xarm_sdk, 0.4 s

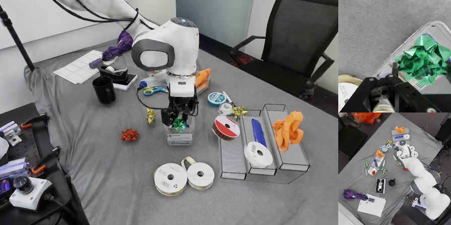R 577 -287 69, -10 -2 -99, 98 17 -11, 65. Camera 274 -721 606, 39 63 -67, 82 -57 -5
arm.set_servo_cartesian([577.1, -286.6, 69.4, -173.9, 0.0, 99.6])
arm.set_gripper_position(631)

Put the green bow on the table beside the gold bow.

arm.set_servo_cartesian([575.2, -287.1, 69.3, -174.0, 0.0, 99.7])
arm.set_gripper_position(131)
